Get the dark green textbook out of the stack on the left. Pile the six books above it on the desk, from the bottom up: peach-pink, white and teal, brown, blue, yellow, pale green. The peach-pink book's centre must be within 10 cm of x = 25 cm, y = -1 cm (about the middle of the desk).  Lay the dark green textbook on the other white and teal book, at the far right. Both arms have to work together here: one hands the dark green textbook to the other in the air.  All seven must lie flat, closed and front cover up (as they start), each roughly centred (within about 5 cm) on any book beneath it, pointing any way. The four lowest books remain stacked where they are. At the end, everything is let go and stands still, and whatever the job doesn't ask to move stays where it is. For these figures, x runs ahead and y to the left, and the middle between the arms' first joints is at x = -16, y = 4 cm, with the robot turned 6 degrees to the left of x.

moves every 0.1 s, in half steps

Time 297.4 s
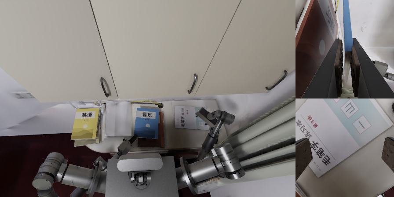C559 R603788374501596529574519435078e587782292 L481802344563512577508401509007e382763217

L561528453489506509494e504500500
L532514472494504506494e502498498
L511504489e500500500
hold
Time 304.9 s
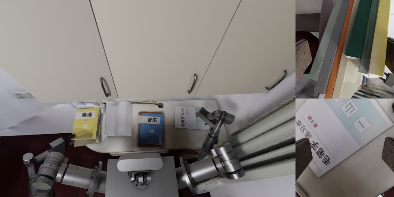C559 R603788374501596529574519435078e587782292 L358814344562541567528409530077e365764223

L500506500
L500506500
hold
L500500500
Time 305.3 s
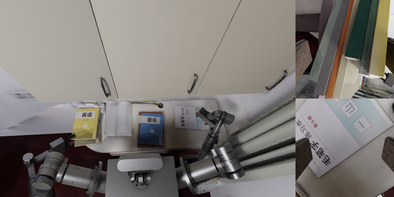C559 R603788374501596529574519435078e587782292 L358814344562540567528408529077e365764223

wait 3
L498504498
L494506494
L487504487
L483502481
L481500479
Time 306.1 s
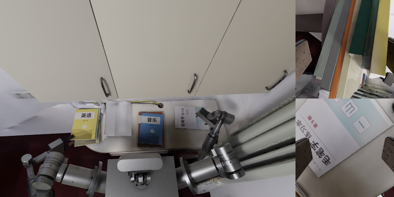C559 R603788374501596529574519435078e587782292 L356814342562539568527408528078e365764222

L481502477
L487502485
L487500487
L481502481
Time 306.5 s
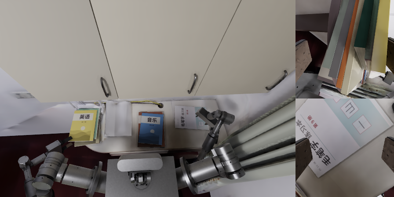C559 R603788374501596529574519435078e587782292 L353814338563539567527408528078e364763221

L481502479
L483502481
L485502483
L498488498513500489500
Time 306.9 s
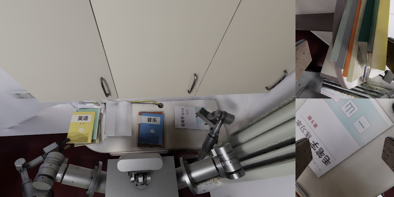C559 R603788374501596529574519435078e587782292 L349814335563538568526407527078e363762221

L509476511523500479500
L515472517525500475500
L515470517528500473500
L515472519528500473500
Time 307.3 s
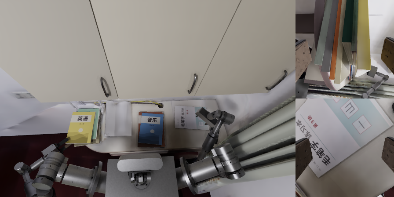C559 R603788374501596529574519435078e587782292 L351809337567514572510401510078e364767227

L513472519527500475500
L507484510517500485500
L502494504
hold
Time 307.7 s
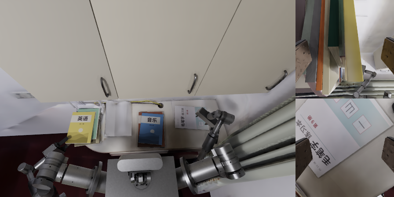C559 R603788374501596529574519435078e587782292 L353807339568500573501400500078e365770231

hold
hold
L500498500500500500460
L500498500500500500460
L500500500500500500460
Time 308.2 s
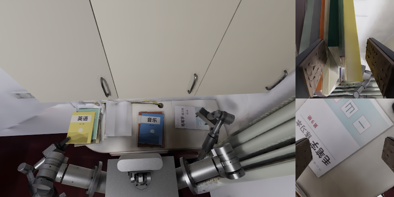C559 R603788374501596529574519435078e587782292 L353807339568500573501400500035e365770231

L500500500500500500460
L500500500500500500472
L500500500500500500491
L502500500500500500490
L500500500500500500490
L512460499
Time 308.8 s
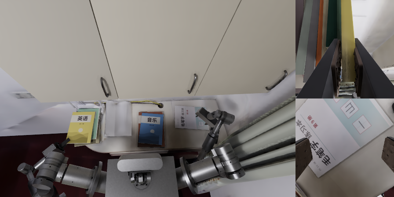C559 R603788374501596529574519435078e587782292 L353805339568501573500400501010e366769230

L526420497
L553420487500506500490
L575436482500512500490
L585436483500514500490
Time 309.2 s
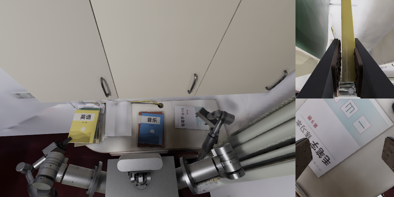C559 R603788374501596529574519435078e587782292 L365790336572501569501400501010e372766222

L583438483500512500490
L583438483500512500490
L583438485500514500490
L581438482500514500490
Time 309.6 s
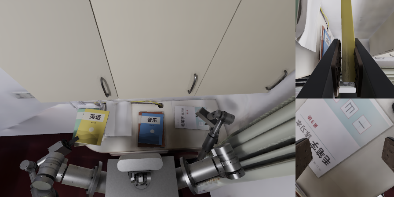C559 R603788374501596529574519435078e587782292 L383776333579502561501400501010e378763216

L585434483500514500490
L546464493500508498490
L510492497
hold
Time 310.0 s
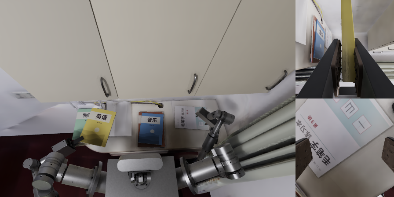C559 R603788374501596529574519435078e587782292 L393770331582501557501400501010e381762214

hold
hold
L504498504e500500500
L511496517504498498490e498500502
L522492531508496496490e496502504
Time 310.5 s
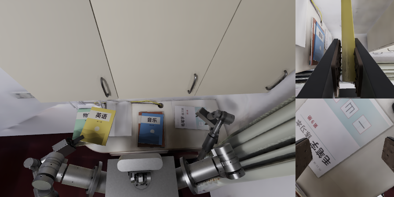C559 R603788374501596529574519435078e587782292 L393770334581499559500400499010e381762214

L536490542510496493490e494502506
L545490551513494491490e492504508
L555488559515492491490e489504509
L566490566513490489490e487506511
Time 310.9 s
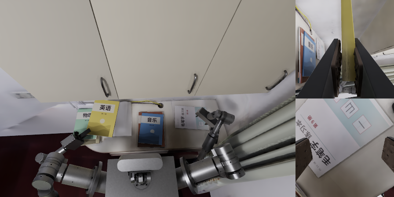C559 R603788374501596529574519435078e587782292 L404767346577488563494401488010e380763216

L574494566511488489490e489506513
L587500565509488488490e489508515
L597508559505488490490e489508517
L603516550498488492490e489508517
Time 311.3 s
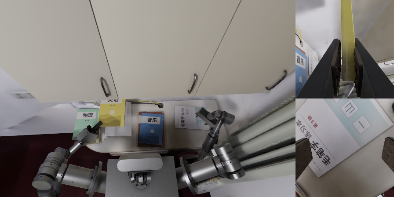C559 R603788374501596529574519435078e587782292 L423768360569479569488402482010e377764219

L610528540494488496490e491508518
L619540529490490499490e493508518
L621548513486492501490e493508518
L624554497484494505490e495506516
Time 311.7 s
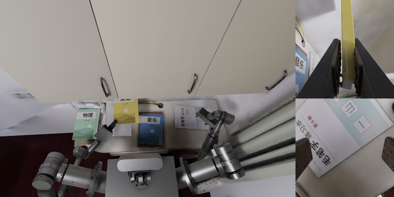C559 R603788374501596529574519435078e587782292 L448778365563485576490401489010e376766222

L625560481481498509490e497508516
L622564465481500513490e497506516
L619566450481502515490e497506514
L611560440483506513490e499506512
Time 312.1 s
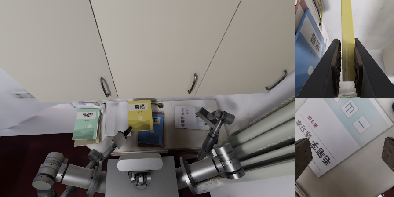C559 R603788374501596529574519435078e587782292 L473792356564503577501400503010e375767226

L594554437483508515490e501506510
L580546438485510513490e500504508
L565536446491508514490e502504506
L546526458493506510490e502502504
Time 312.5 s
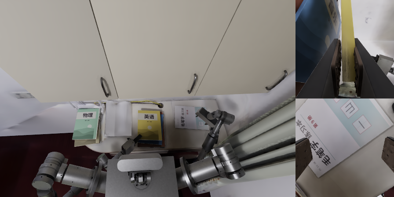C559 R603788374501596529574519435078e587782292 L488802344567517572512401512010e375768227

L525514475496504504490e500502504
L511504489e500500502
hold
hold
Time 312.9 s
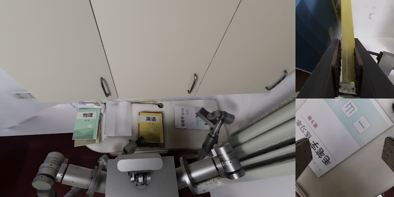C559 R603788374501596529574519435078e587782292 L491803342568519571513402514010e374768228

hold
hold
L502504502494500508540
L504508504487500513540
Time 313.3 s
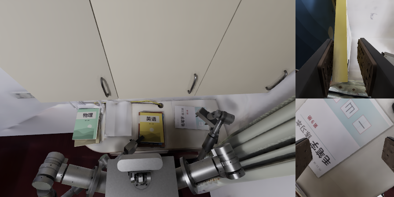C559 R603788374501596529574519435078e587782292 L492803342567523571516403517036e372770232

L508508504487502515540
L504510506487500515530
L504510506487500515517
L504510506485500515500
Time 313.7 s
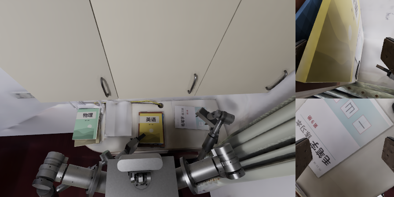C559 R603788374501596529574519435078e587782292 L492806343564538567527408527077e365774248

L506506506485500513500
L506508506485500513500
L496502496494502508500e485504549
L485498485e471492520
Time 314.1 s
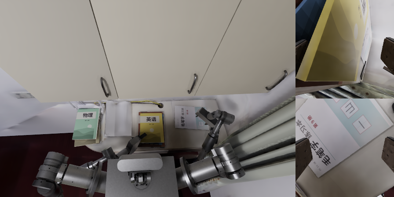C559 R603788374501596529574519435078e587782292 L493806343561547564533412534077e363776258

L481500479
L479500479
L479500481
L479500481e474488497
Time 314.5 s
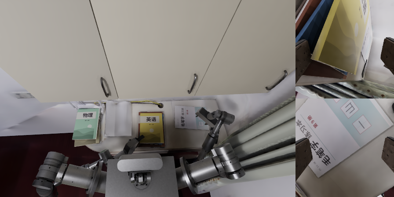C559 R603788374501596529574519435078e587782292 L488806339561547564533412534077e358773256

L479502479e474488499
L483502485
L479480479
L470460470
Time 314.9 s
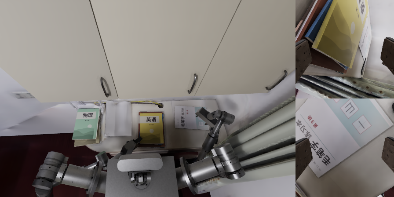C559 R603788374501596529574519435078e587782292 L484802334562546564532411533077e352769253

L447446489506500492500
L423440514515500485500
L412440525519500483500
L415440521519500483500e437424438
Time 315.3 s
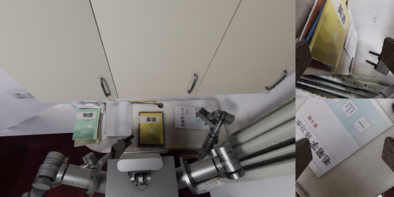C559 R603788374501596529574519435078e587782292 L470789336567532567522405523077e340758243

L415440521519500483500
L415440521519500485500
L413440523517500485500
L415442521517500483500
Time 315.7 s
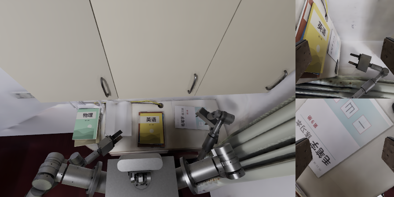C559 R603788374501596529574519435078e587782292 L452774341571512569509401508077e337745226

L449470511511498491500
L486498501
Le492498506
Le489498509
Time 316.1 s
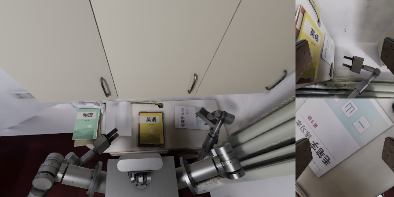C559 R603788374501596529574519435078e587782292 L448771343570508571506400505077e341742219

hold
hold
hold
hold
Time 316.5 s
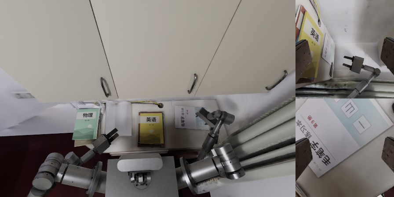C559 R603788374501596529574519435078e587782292 L448771343570508571506400505077e340742219

L494498506e492500508
L481494517504502500500e496500506
L462488528512502503500e504504498
L444484539516502505500e508506494
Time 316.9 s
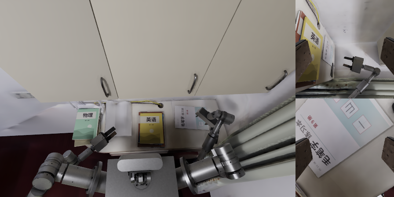C559 R603788374501596529574519435078e587782292 L442770346571506570507400501077e340742220

L428484542518504507500e512508493
L410488541518506509500e515510491
L390498538513504513500e519512489
L376510527507506518500e523512487
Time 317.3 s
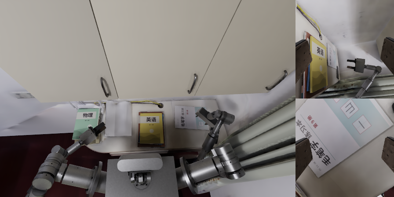C559 R603788374501596529574519435078e587782292 L422769354574504567515402490077e344745218

L365520513499504520500e523514487
L348532500493502522500e527514487
L341542483483498521500e527516489
L337548469477494521500e529516490
